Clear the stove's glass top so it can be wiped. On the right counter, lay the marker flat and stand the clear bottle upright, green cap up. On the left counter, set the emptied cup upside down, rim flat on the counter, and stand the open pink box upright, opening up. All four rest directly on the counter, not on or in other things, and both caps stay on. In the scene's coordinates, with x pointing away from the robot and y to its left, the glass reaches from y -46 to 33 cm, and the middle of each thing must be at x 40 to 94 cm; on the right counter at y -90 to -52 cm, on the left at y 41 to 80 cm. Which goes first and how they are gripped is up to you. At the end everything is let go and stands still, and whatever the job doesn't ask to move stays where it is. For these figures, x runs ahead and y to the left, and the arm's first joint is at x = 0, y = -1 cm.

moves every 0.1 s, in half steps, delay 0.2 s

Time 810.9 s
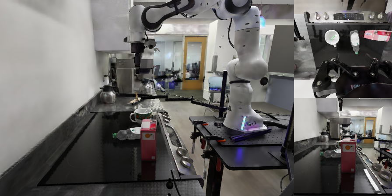C514 R486524477500600500504500400088e604437465

R521546466498544472500
R528568448493566458500
R531584435490580449500
R530596425481592445500
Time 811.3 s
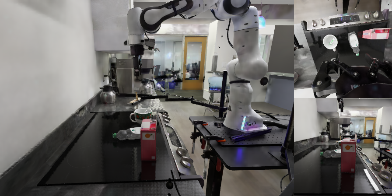C514 R489529474508600498488498401088e601438465

R530604423475598444500
R532604421467600446500
R536602427464602449500
R540596428458600455500
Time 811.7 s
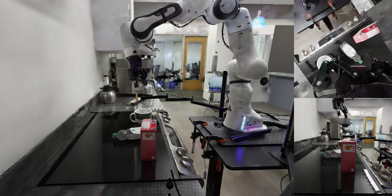C514 R493544461527594477443496418088e590444466

R546594426455598462500
R545586432458590471500
R547578436462582479500
R544562444471566486500
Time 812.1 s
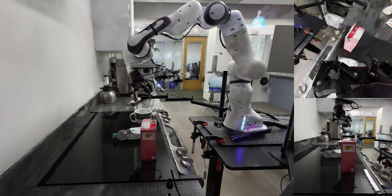C514 R496561448522575438407497463088e583448469

R542550450475554490500
R537532461485534493500
R532518471490522499500
R525506484496510500500
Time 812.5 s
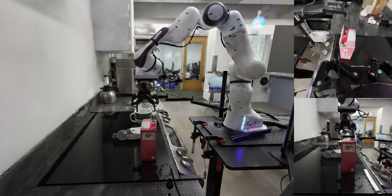C514 R499570441507564423400500491088e582449470

R521496492
R520492498
R520492498
R520492498
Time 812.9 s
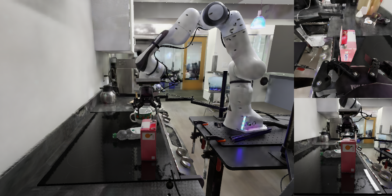C514 R500573438502561421400501498088e583449470

R520492498
R518492499
R514494499
R508496499
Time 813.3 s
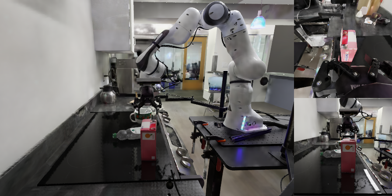C514 R501572438502561421400501498088e583448470

hold
hold
R498504500
R498504500
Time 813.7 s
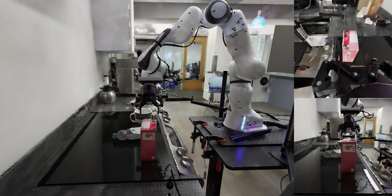C514 R503571438501561421400500498088e585447470

R498504500
R496504500
R496504500
R496504500
R496504500
R496504500
R497514486
R498524474500502500500
R498544450
R500560430502502500500
R505556433
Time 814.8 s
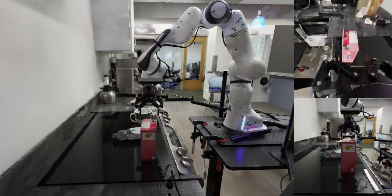C514 R502573436500561421400500499088e584447469

R506546445
R504526472
R499510492
R498500502500502500460
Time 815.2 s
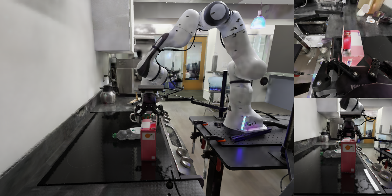C514 R503581425501562421400500500088e581450467

R498498504500502500460
R498496504498500500460
R500496504500500500460
R500498504500500500460
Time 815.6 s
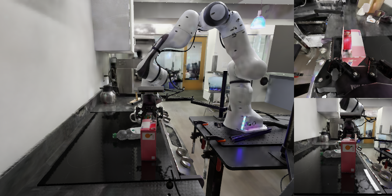C514 R503582425500562421400500500066e580450466

R500498502500500500460
R500482502500500500460
R500466502500500500460
R500434502
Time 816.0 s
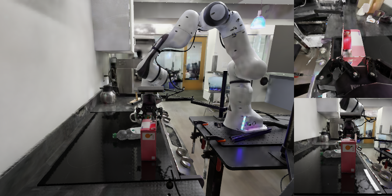C514 R503582425500562421400500500064e581450466

R502404502
R508402499
R514412499
R522440498
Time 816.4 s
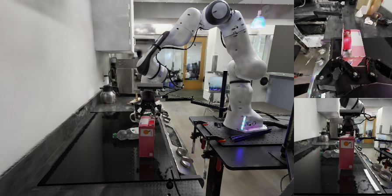C514 R500574426498562421400498501064e584448466

R526466500500498494490
R526484500499498492490
R524490500499498492490
R520490498499498492490
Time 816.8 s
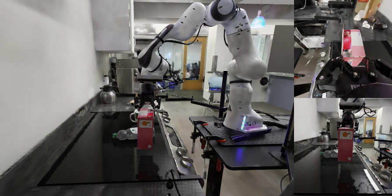C514 R500568426497562421400497501064e588445466

R518488499500498494490
R514488499
R510490499
R506492500
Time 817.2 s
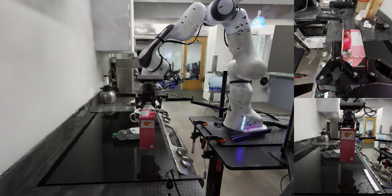C514 R502568426499561421400499500064e589444466

R504496500
hold
hold
hold
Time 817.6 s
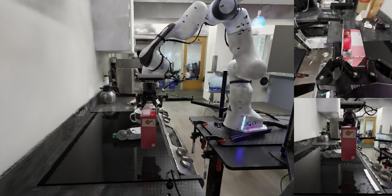C514 R503566426500562421400500500064e590444466

R498502500
R496502500
R496502500
R496502498
R496502498
R496502498
R499502486500492500490
R500502474500486500490
R505504439498468500490
R507506409496454500490
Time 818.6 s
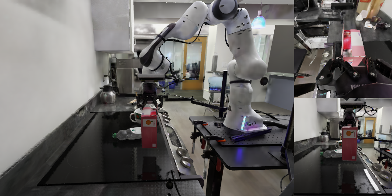C514 R504566425502562421400500498064e589444465

R509512367494430498490
R509520337492414499490
R509528319494410498490
R506536311496412498490
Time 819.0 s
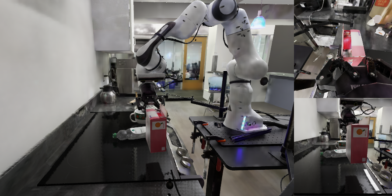C514 R508565412521561423403501474064e586447462

R508542311498420500490
R509542313498426500490
R508542327498436500490
R505540339500442500490
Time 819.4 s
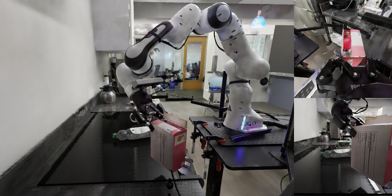C514 R515568381555561443428500430064e572460451

R497542370500454500490
R493542392498464500490
R486554429496478498490
R480564457496488498490
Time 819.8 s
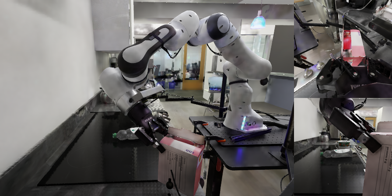C514 R519573359568563462450501413064e565473439

R480560480496496496490
R483550487496498496490
R487530489496498496490
R489514489494498498490
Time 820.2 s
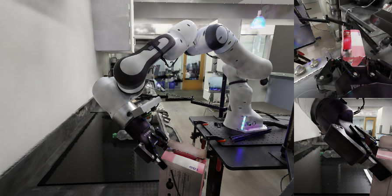C514 R518582356570563465454502411064e562483435

R491504489
R493504489
R493504489
R495504488
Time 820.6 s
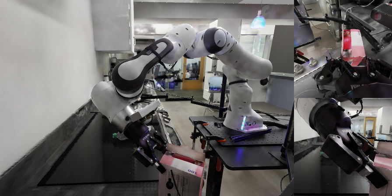C514 R517583356570562465454502411064e561486434

R495504490
R498504494
R498504496
hold
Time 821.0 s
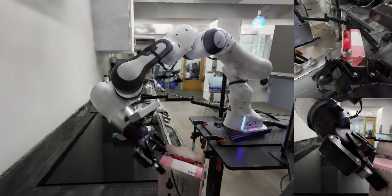C514 R517583354570562464454501411064e561487434

hold
hold
hold
hold
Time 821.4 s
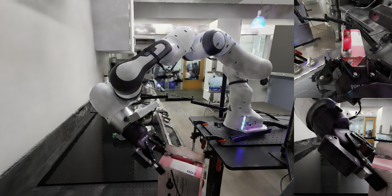C514 R517583354571561464454500411064e560488434

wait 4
R500504500500500500524
R500502500500500500524
R500504500500500500524
R500502500502502500518
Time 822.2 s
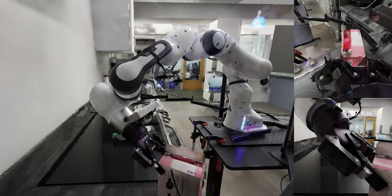C514 R517583354571561464455500411070e560488434

R488484505502502502509
R479470510
R454442522
R437420537
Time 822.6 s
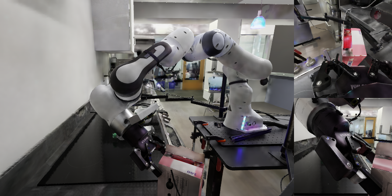C514 R516584354570561464455499411088e560489434

R433412544
R436420545504502496500
R451446564506504498500
R463472583508506499500
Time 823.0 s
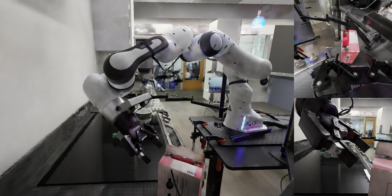C514 R506573359569563463455497411088e559489437

R472488623510508501500
R479490658510510503500
R487486688509510507500
R493482701509510509500
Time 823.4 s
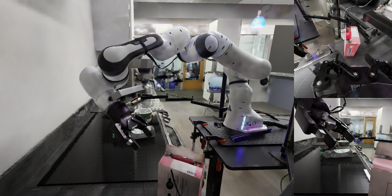C514 R499572370566565462452498412088e557489442

R499482703509510511460
R506482700511510511460
R510486694511510511460
R512488692509510511467
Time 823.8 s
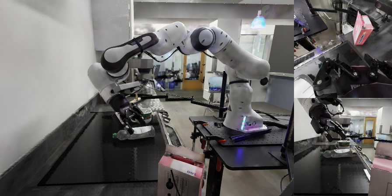C514 R493573400561569462448499415080e558480452

R514492692509512511476
R514494692509512511486
R516496689509512509500
R515498687507512509500
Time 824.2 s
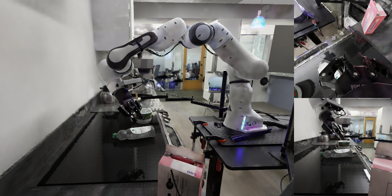C514 R490574433554576463443500418041e561473463

R515502685507514509500
R515504685507514511500
R515508683509516511500
R515510681509516511500
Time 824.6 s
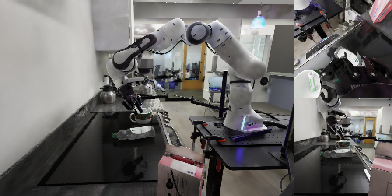C514 R489576459548579463439500421041e563470471

R514510673509516509500
R512514666509516509500
R510518640507514507500
R506520618506510505500
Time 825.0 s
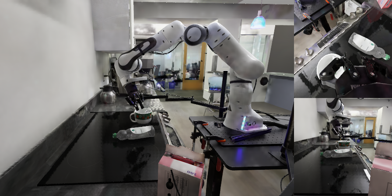C514 R490580491540584463432500427041e565470480

R503518580504508504500
R498514552504504504500
R498508528
R497500514
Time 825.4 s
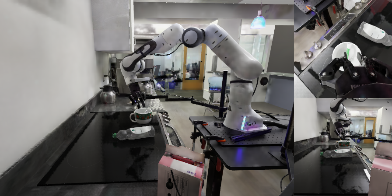C514 R491583506535586463428500430041e565472486

R499494510
R501492508
R501492508
R503492508
